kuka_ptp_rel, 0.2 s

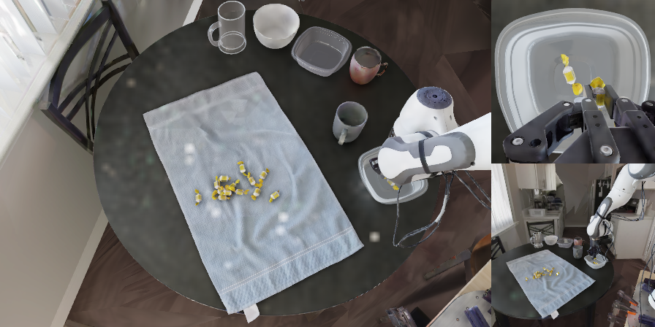R joints -27 27 2 -130 -1 155 2, 474 -230 70, -3 0 -100, 44 90 -1, 15. Camera 329 394 1116, 35 -29 -89, -64 -77 0

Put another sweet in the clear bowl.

PTP_REL {A1 -0.15, A2 1.37, A3 0.10, A4 0.21, A5 0.09, A6 1.24, A7 -0.20}
GRIP(0.0)
